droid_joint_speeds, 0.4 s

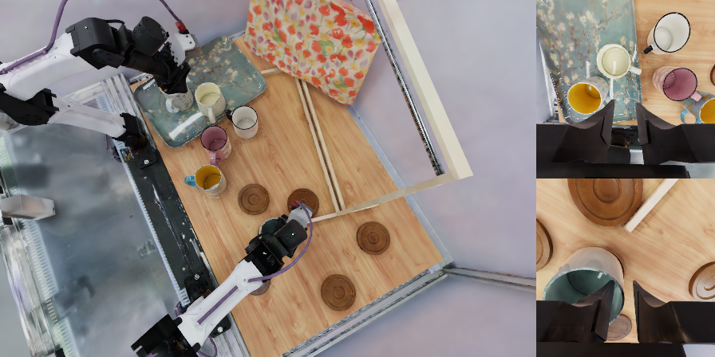R joints 13 83 52 -28 0 -19, 316 -245 81, 48 12 -87, 49 -86 15, 29. L joints -7 64 74 -65 -5 -6, 243 286 244, 58 1 -81, 1 -100 -1, 35. Camera 253 -221 931, 11 20 -97, 89 -46 0

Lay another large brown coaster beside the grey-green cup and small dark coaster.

[0.00, -0.09, 0.21, -0.45, 0.00, 0.00, 0.66, 0.00, 0.00, 0.00, 0.00, 0.00, 0.00, 0.62]
